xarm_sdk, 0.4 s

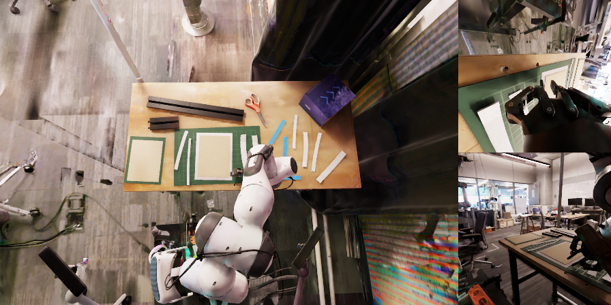R 425 -92 32, 2 71 -70, 3 70 71, 19. Camera 225 -60 1308, 24 -1 -97, -3 -100 0
arm.set_servo_cartesian([425.0, -92.2, 31.6, 134.7, -0.4, 177.6])
arm.set_gripper_position(185)

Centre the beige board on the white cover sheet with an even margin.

arm.set_servo_cartesian([449.1, -88.3, 49.9, 140.2, 3.7, 188.8])
arm.set_gripper_position(3)
